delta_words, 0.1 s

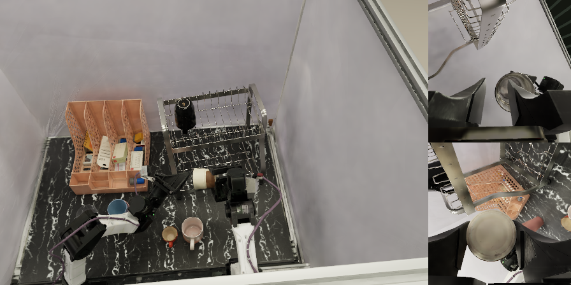R 0 1072 601, -24 54 80, 9 84 -54, 69. L -106 1100 628, 57 -46 68, -13 -87 -47, 33. Camera 1419, 0 82 57, 100 0 0

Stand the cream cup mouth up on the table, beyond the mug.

R left 5 up 12 away 1 tipaway 2 tipleft 2 close 41 L right 1 up 7 near 1 tipright 2 open 1
